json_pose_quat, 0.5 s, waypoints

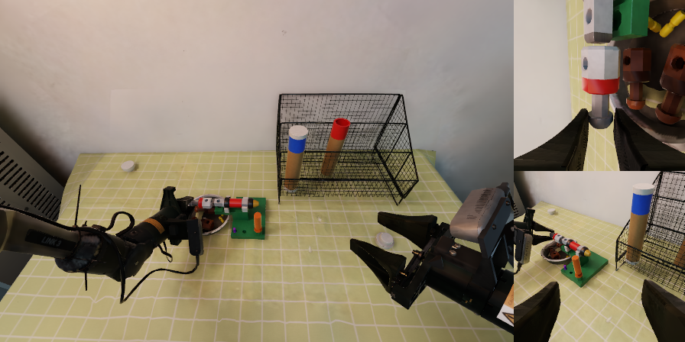R 181 -148 239, 72 59 -36, 62 -78 -4, 69. L 350 215 75, 84 -21 -50, -50 2 -86, 20. Camera 20 22 548, 69 2 -73, 1 -100 -2
{"right": {"position": [0.181, -0.148, 0.239], "rotation": [0.200, -0.782, -0.263, -0.527], "gripper": 0.069}, "left": {"position": [0.350, 0.215, 0.075], "rotation": [0.289, -0.568, 0.652, -0.411], "gripper": 0.020}}

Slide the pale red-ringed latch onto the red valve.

{"right": {"rotation": [0.201, -0.783, -0.262, -0.527], "gripper": 0.070}, "left": {"position": [0.350, 0.215, 0.076], "rotation": [0.297, -0.570, 0.647, -0.411], "gripper": 0.015}}
